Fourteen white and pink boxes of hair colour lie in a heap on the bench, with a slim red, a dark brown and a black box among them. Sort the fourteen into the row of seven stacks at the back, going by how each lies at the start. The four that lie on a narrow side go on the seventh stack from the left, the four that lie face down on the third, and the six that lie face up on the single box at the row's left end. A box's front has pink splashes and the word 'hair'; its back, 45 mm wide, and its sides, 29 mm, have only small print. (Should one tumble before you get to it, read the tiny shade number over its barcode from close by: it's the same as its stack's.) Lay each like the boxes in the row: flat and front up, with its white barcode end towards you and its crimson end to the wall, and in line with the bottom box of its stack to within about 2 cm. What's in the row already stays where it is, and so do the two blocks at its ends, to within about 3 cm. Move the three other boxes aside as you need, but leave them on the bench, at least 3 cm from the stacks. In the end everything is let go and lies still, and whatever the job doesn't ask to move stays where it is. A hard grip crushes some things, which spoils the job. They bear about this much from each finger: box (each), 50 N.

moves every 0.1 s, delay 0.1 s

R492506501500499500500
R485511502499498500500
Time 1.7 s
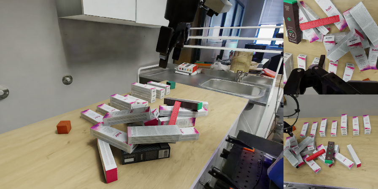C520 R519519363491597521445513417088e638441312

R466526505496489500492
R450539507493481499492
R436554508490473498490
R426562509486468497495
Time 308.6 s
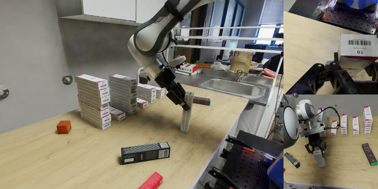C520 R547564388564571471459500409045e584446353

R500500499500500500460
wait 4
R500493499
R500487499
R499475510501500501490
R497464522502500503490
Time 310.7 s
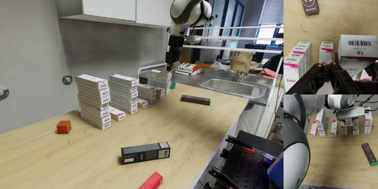C520 R539539460485598513442502418045e606439353

R495494573521502527490
R496498567520502523490
R497502566518501518490
R496501569517501516490
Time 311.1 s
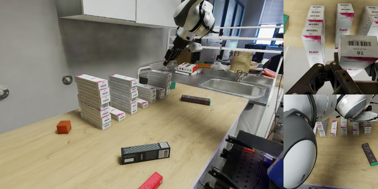C520 R536537480456585530438496422045e604441358

R496507570515501512490
R497513570513500508490
R498519555510500503490
R499522541508499500490
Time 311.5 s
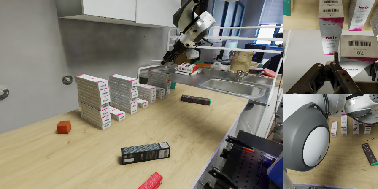C520 R535539497444573540437494423045e598446368

R499515525506499499490
R500507516505499498490
R502499511505499498490
R504495508505499498490
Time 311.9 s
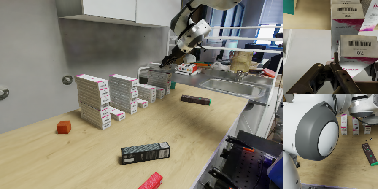C520 R534544503443571541437494423045e595451374

R505496506505499498490
R506497506505499497490
R506498505504500497490
R504499503503500498490
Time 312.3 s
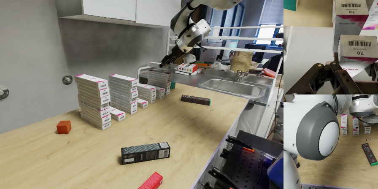C520 R534543504443571542438497422045e595451375

hold
hold
hold
hold
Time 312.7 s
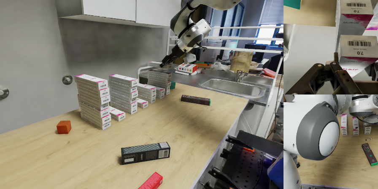C520 R535543505444571544438500422045e595451375

hold
R500506500
R499510501
R499515501
R499518501
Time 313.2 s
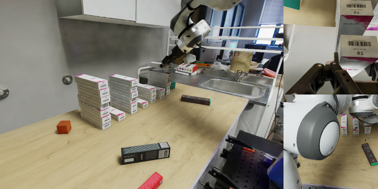C520 R534544505444570544438499422045e594451375

R499518502
R499516502
R499512503
R499508503
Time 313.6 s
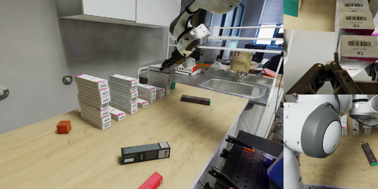C520 R535549504444571544438499422045e593453377

R499503504
R499502504
R499502503499500500520
R499502503499500500520
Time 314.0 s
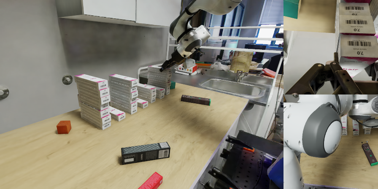C520 R535550505444571544438499422045e593453377

R499502503499500500520
R499502503499500500514
R499502502499500500505
hold
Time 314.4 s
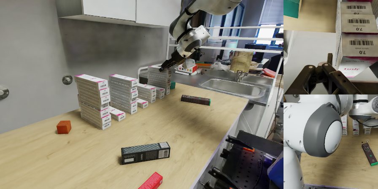C520 R534551505444571544438500422065e593454378

hold
hold
hold
R500499498
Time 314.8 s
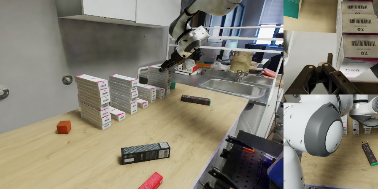C520 R534551506445571544437499422065e593454378

hold
hold
R503494497
R506489495
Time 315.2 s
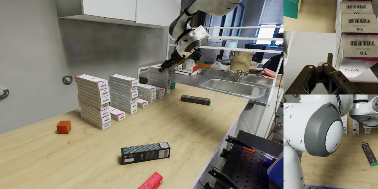C520 R534551506445571543437499422065e593454378

R513472488
R520457480
R537446461500500500514
R553442443500500500514
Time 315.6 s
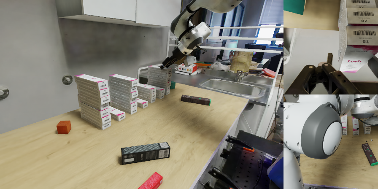C520 R538545506445571544437500422067e596451375

R560452431499500501520
R560463424498499501511
R546477432498499502509
R533488443
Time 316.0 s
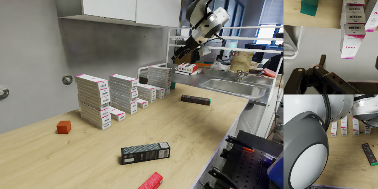C520 R554530495446571545436501423087e607442361

R518496459
R509501472
R504502481
R502502487
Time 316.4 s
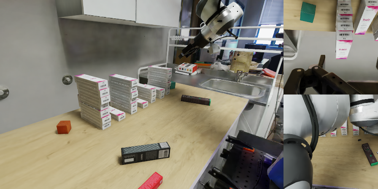C520 R560528486445571544436499423088e614438352

R501501490
R500498494
R499497497
R499497499
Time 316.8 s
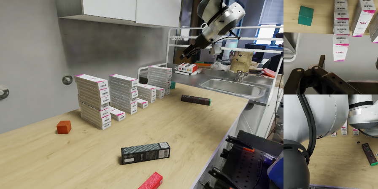C520 R561528483445571543437498423088e615438350

hold
hold
R500501502
R500501502
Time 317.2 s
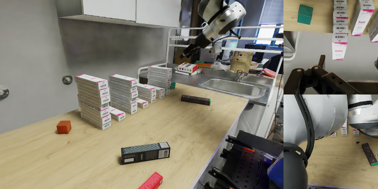C520 R561528483444571544437499422088e616437349

R500501502
R500501502
R500501502
R500501502
R500501502
R500501502
R500501502
R500502502
R500502502
R499501501
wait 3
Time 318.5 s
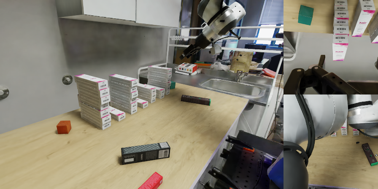C520 R561528483445571544437499422088e615438350

hold
hold
hold
hold
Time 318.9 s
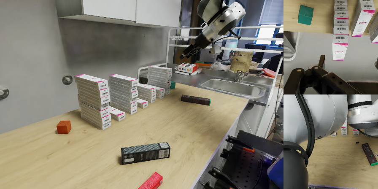C520 R561528483445571544437499422088e615438350

hold
hold
hold
hold
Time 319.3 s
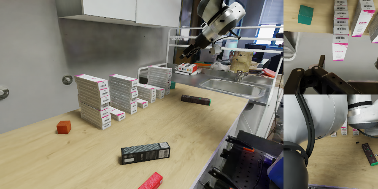C520 R560528483445571544437499422088e615438350

hold
hold
hold
hold
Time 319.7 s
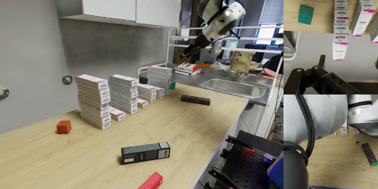C520 R560528483445571544437499422088e615438350

done
